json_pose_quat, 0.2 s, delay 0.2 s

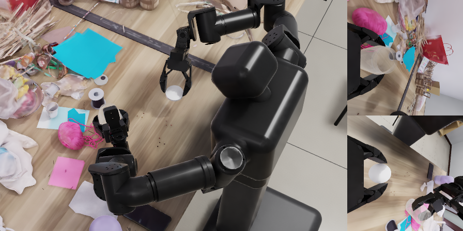R 347 -111 100, -17 62 -77, 96 26 1, 68. L 515 88 97, 66 -61 -43, -68 -73 0, 79. Camera -194 878 1675, 26 -48 -84, -88 -48 0
{"right": {"position": [0.347, -0.111, 0.100], "rotation": [0.269, -0.569, -0.748, -0.209], "gripper": 0.068}, "left": {"position": [0.515, 0.088, 0.097], "rotation": [0.195, 0.786, -0.308, 0.499], "gripper": 0.079}}

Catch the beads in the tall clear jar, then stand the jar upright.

{"right": {"rotation": [0.270, -0.569, -0.748, -0.209], "gripper": 0.057}, "left": {"position": [0.484, 0.097, 0.097], "rotation": [0.199, 0.785, -0.310, 0.498], "gripper": 0.064}}
